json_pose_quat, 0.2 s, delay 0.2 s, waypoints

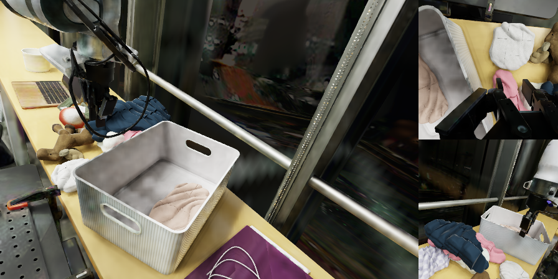R 469 196 210, -1 0 -100, -19 98 0, 37. Camera 302 -410 540, 61 63 -48, 78 -59 22
{"arm": {"position": [0.469, 0.196, 0.210], "rotation": [0.005, 0.097, -0.995, -0.002], "gripper": 0.037}}

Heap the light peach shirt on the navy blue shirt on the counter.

{"arm": {"position": [0.476, 0.186, 0.210], "rotation": [0.004, 0.095, -0.995, -0.001], "gripper": 0.060}}
